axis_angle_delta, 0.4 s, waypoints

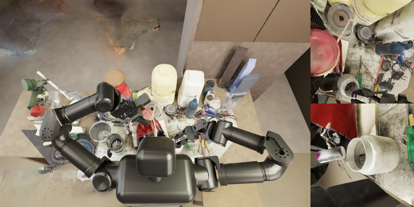R 226 -135 177, -16 68 -72, -97 -22 0, 23. L 330 48 328, 21 -48 -85, -92 -39 -1, 77. Camera -88 2 1229, 49 0 -87, -1 -100 0

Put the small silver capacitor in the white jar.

right position: 0.0 0.1 -1.3; rotation: -0.30 0.34 -0.89 0.1; gripper: 0.8
left position: 0.0 0.0 0.0; gripper: 6.0
